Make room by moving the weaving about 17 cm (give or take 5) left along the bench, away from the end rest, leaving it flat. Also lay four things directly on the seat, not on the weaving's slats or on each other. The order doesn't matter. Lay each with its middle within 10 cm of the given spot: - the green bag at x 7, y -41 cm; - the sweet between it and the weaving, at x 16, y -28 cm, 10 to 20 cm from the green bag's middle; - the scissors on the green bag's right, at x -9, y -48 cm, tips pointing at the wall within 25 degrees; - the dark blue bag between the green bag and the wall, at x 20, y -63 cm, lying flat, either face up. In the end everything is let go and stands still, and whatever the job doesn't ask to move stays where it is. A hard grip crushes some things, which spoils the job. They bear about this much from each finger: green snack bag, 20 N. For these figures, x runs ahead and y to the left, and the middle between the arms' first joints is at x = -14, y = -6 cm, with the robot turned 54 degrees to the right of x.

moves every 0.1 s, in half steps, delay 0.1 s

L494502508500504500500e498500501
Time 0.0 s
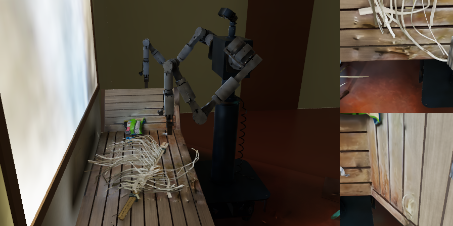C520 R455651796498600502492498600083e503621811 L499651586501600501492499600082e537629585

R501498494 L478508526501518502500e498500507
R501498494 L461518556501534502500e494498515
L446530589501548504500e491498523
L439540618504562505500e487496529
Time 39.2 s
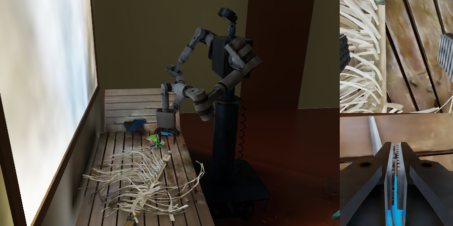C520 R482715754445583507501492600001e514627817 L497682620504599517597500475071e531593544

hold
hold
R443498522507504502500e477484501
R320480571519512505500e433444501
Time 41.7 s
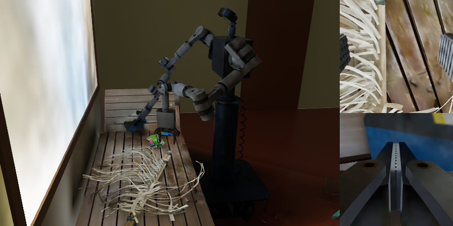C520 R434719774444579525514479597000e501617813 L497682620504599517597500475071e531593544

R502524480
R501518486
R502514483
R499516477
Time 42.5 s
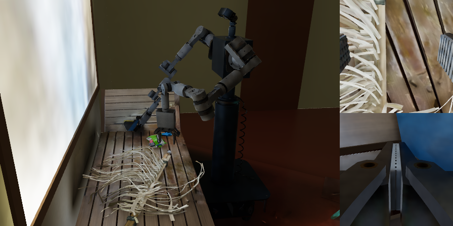C520 R433726767444580524513479597000e504620803 L497682620504599517597500475071e531593544

R495500473496494501500
R497500471498494501500
R496500470498494501500
R495502473497494500500
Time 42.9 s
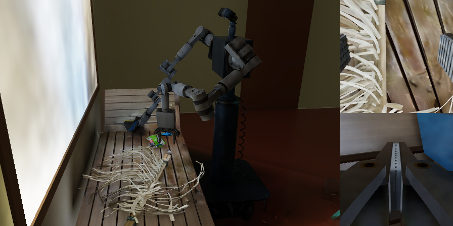C520 R432726762443579521510482598000e504620802 L497682620504599517597500475071e531593544

R494502474497494500500
R495502473498494501500
R496500470496494501500
R493506441493492501500e501500473
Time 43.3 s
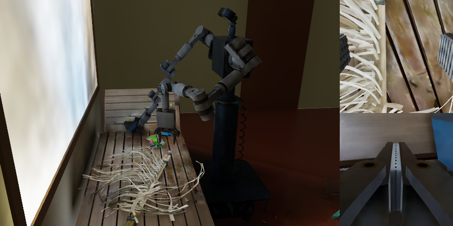C520 R431726759441579518505481598000e503620801 L497682620504599517597500475071e531593544

R500506422487490500500e503502466
R496500451493494501500e500500482
R496500451494494499500
R500500500500500500500
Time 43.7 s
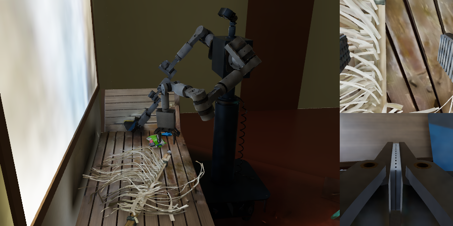C520 R430725760440578520502477597000e503620801 L497682620504599517597500475071e531593544

R500500500500500500500
R502502512
R501500504
hold
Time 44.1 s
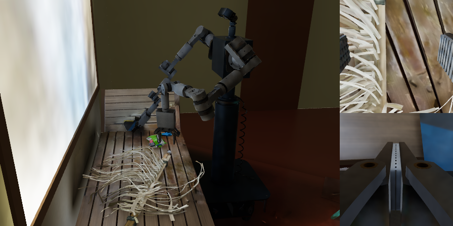C520 R431725762440578521502476597000e503620802 L497682620504599517597500475071e531593544

hold
R498484504500500500540
R498468507500500500540
R489462525498504501540
R484462540497508503540
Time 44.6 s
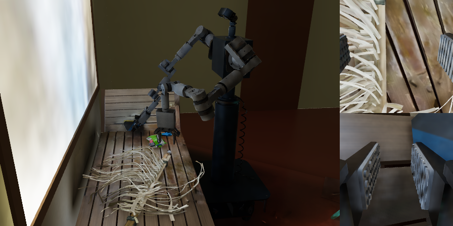C520 R430720764441578521503476597040e502618806 L497682620504599517597500475071e531593544

R480460548497510505540
R482462547497512505531
R482462547495512504515
R482462544495510504500
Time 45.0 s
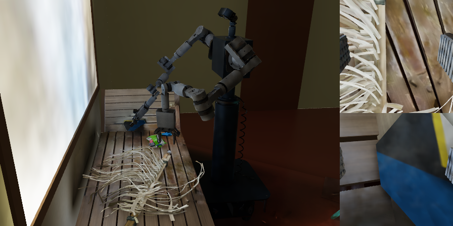C520 R426712774440576524512479597080e500615813 L497682620504599517597500475071e531593544

R487478529498506501500
R496494508
hold
hold
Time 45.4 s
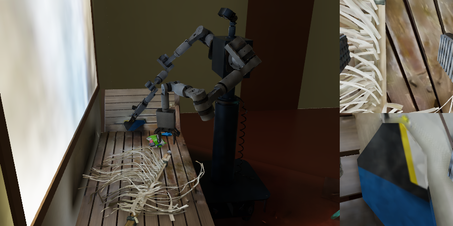C520 R424709778440576525515480597080e499613818 L497682620504599517597500475071e531593544

hold
R500500500500500500460
R501500502500500500460
R501500502500500500460
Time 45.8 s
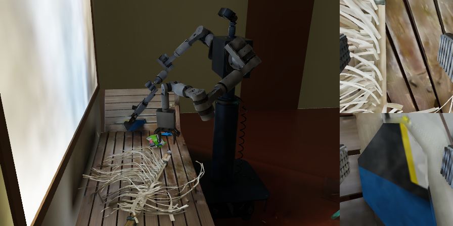C520 R424709778440576525515480597062e499613818 L497682620504599517597500475071e531593544

R500500500500500500460
R500500500500500500469
R500500500500500500483
hold
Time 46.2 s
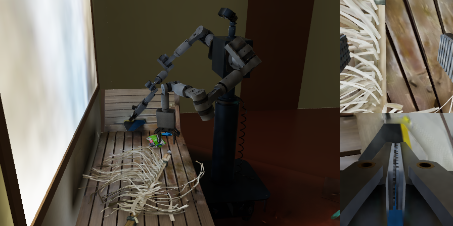C520 R424709778440576525515480597000e499613817 L497682620504599517597500475071e531593544

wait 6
R498502501
R495504504
R495504504
R497504505
hold
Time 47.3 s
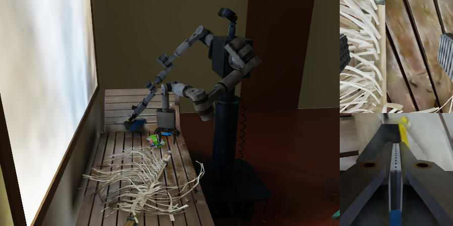C520 R424710778440576525515480597000e499613817 L497682620504599517597500475071e531593544

hold
R499502498
hold
hold
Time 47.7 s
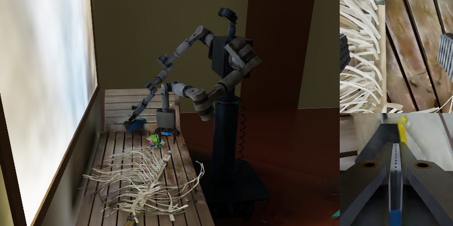C520 R424710779440576525515480597000e499613817 L497682620504599517597500475071e531593544

R498502501
R497502503
R498502501
hold
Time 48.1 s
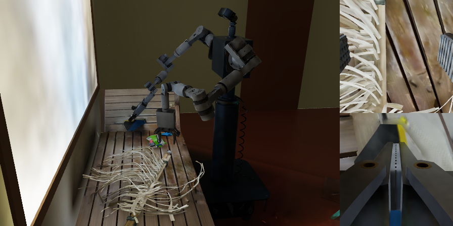C520 R423710779440576525515480597000e499613817 L497682620504599517597500475071e531593544

R499502498
R499506496498498501500
R499508493497494503500
R499510493496494501500
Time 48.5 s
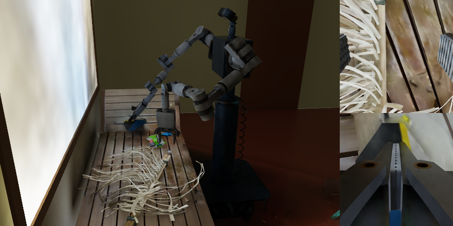C520 R423711778440576523514481597000e499613818 L497682620504599517597500475071e531593544

R501512492
R501512489497496500500
R499514490496496501500
R499510493
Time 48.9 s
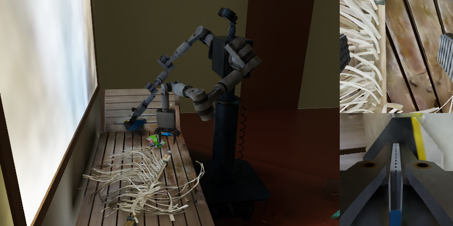C520 R423714775439577518510485598000e500614818 L497682620504599517597500475071e531593544

R501510492497498500500
R501512486497496500500
R501510492
R501510492497496500500
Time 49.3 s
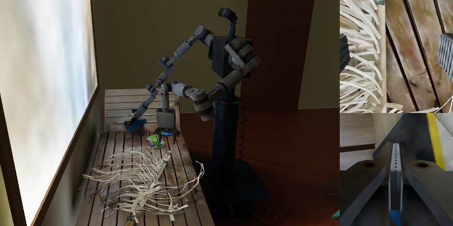C520 R423715774438577516509486599000e501615818 L497682620504599517597500475071e531593544

R501512489
R501512492498498501500
R499514490497496500500
R501516489497496500500
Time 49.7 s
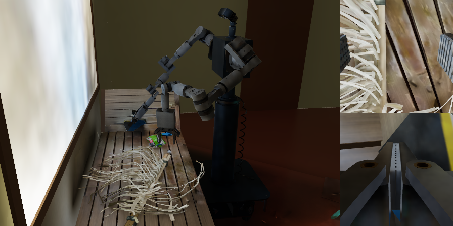C520 R423718772438577513506488599000e501616817 L497682620504599517597500475071e531593544

R501510492
R504512489497498500500
R501516486496496501500
R499514490
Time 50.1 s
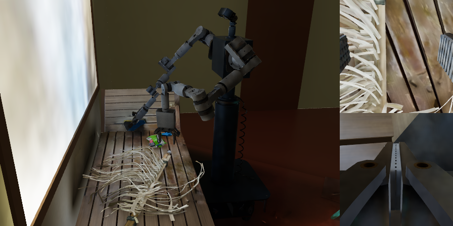C520 R424720769437577510504490599000e502617817 L497682620504599517597500475071e531593544

R501514492497498500500
R499514490497496500500
R499514493
R499512490497498500500
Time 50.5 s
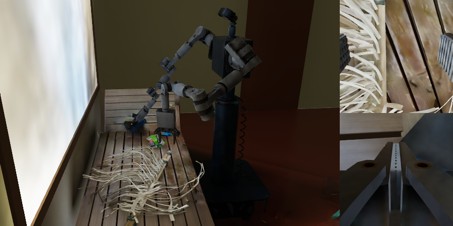C520 R424724767437577507502492600000e503618816 L497682620504599517597500475071e531593544

R501512489497496500500
R501510492
R501508494497498500500
R499506493
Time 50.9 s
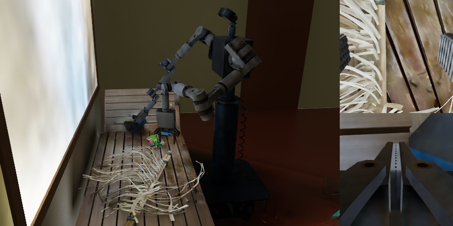C520 R424725765437577505500493600000e503619815 L497682620504599517597500475071e531593544

R501504494
R501500492
R499500490
R499502493
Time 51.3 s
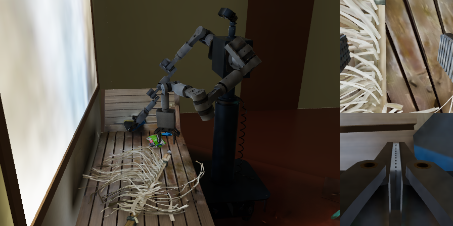C520 R424726764437577504499494600000e504619814 L497682620504599517597500475071e531593544

R499500493
R499500496
R499500496
R499502496
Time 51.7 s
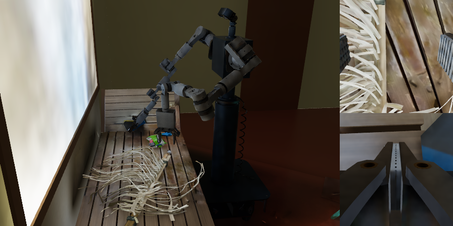C520 R424726763437578504499494600000e504619813 L497682620504599517597500475071e531593544

R499502493
R499502493
R501500494
R501500494
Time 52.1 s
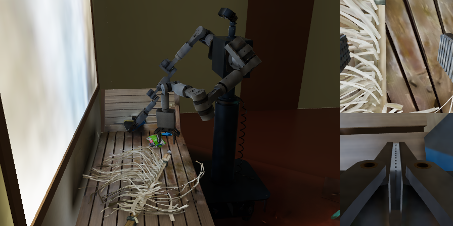C520 R423726762437577504499493600000e504619812 L497682620504599517597500475071e531593544

R501500494
R501502494
R498502494
R498502494
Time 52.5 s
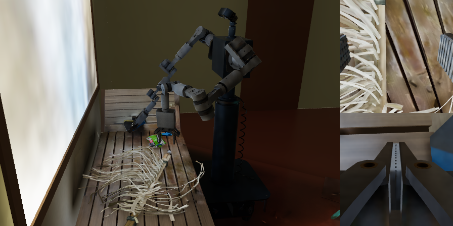C520 R424726761437577504499494600000e504620811 L497682620504599517597500475071e531593544

hold
hold
hold
hold
R500500500
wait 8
R499460511
R496420524
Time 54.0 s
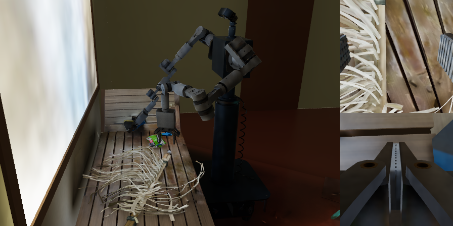C520 R424725760437578504499494600000e503619811 L497682620504599517597500475071e531593544

R494438531503502500500
R499472530
R502488527503504500500
R502486527504506499500
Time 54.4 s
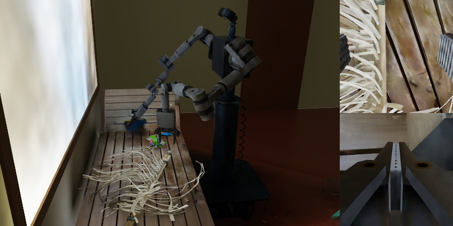C520 R423714765437577506500493600000e500614819 L497682620504599517597500475071e531593544

R503486526504506499500
R501490517
R500490518503502500500
R502488524504504499500
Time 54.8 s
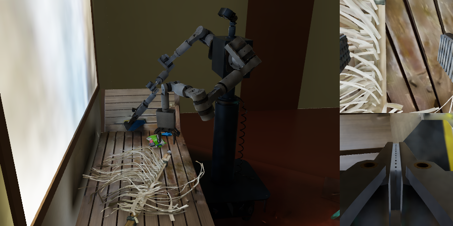C520 R424712770437577510503490599000e500613822 L497682620504599517597500475071e531593544

R502486524504506499500
R501488520
R500490518503502500500
R501490520503504500500
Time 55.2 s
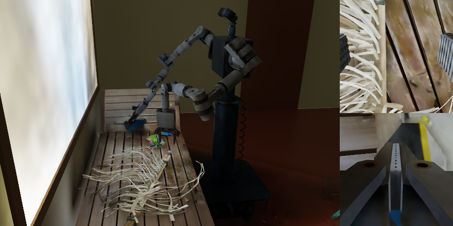C520 R424710775438577514507487599000e499611824 L497682620504599517597500475071e531593544

R502492514
R502494512502502499500
R500494513
R500494513503502500500
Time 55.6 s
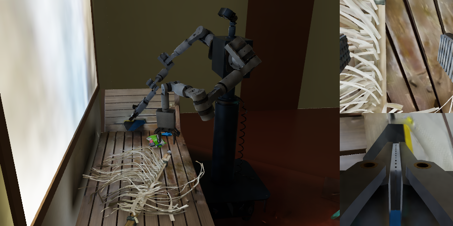C520 R425708778439578516508486599000e499610825 L497682620504599517597500475071e531593544

R500494513
R502494509500502500500
R501494510
R501496510503502500500
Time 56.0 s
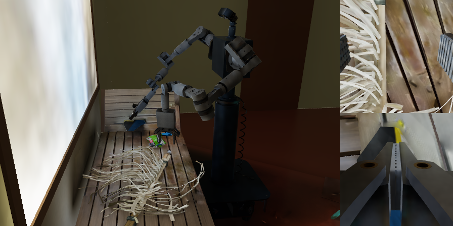C520 R425707780439577517510485598000e499609826 L497682620504599517597500475071e531593544

R501496507
R501496504
R499496506
R499498506500502500500
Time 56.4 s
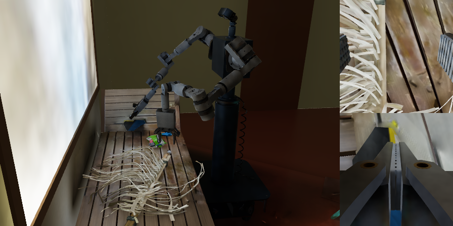C520 R425706781439577519510484598000e499609827 L497682620504599517597500475071e531593544

R499498506
R501498504
R499496506502502499500
R501498507
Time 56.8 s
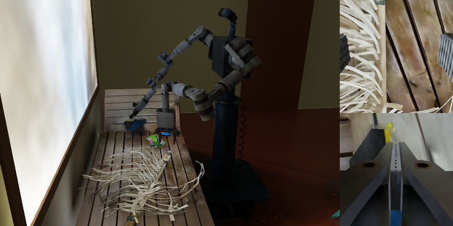C520 R425706782439577519511484598000e499608827 L497682620504599517597500475071e531593544

R501498504
R501498504
R499496506
R501496504501502502500
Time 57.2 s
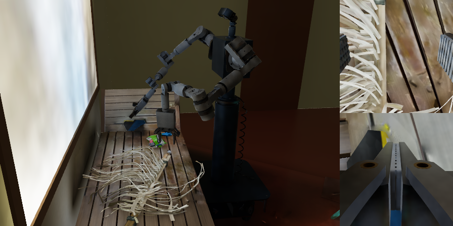C520 R425705783440577520512484598000e498608827 L497682620504599517597500475071e531593544

R501498504
R501500504
R500498503
hold
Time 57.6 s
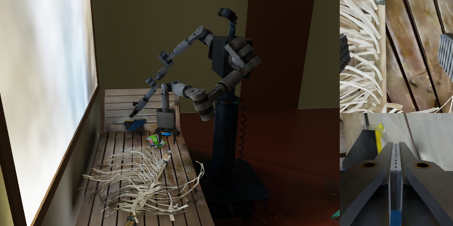C520 R425705784440577521513483598000e498608828 L497682620504599517597500475071e531593544

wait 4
R500502500
hold
hold
hold
R496504501
R496506501
R497504503
hold
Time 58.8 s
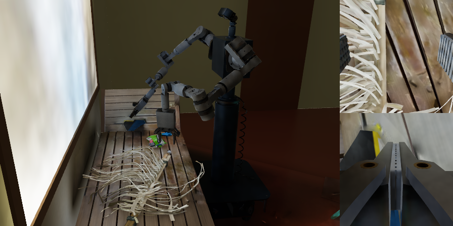C520 R424705785440577521513483598000e498608828 L497682620504599517597500475071e531593544

R499504498
R499508496
R499508496
R500508497
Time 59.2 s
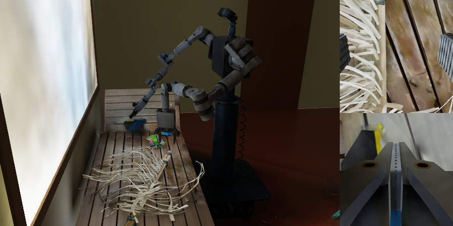C520 R424706785440577521513483598000e499608827 L497682620504599517597500475071e531593544

R500508497
R499508496
R501508494
R502506496
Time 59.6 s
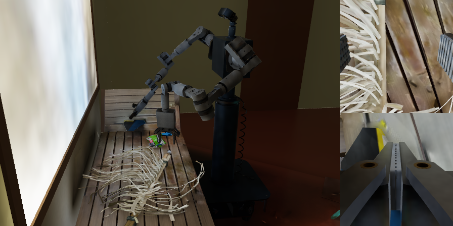C520 R424708784440577521513483598000e499609826 L497682620504599517597500475071e531593544

R499506496
R499508496
R499514493
R499518490
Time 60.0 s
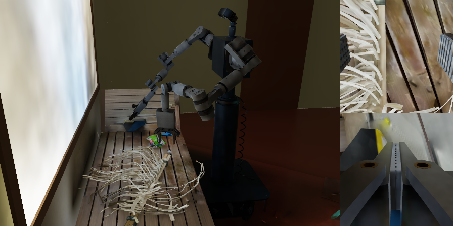C520 R424709783440577521513483598000e499610824 L497682620504599517597500475071e531593544

R501520492
R501518492
R501518492
R501518492
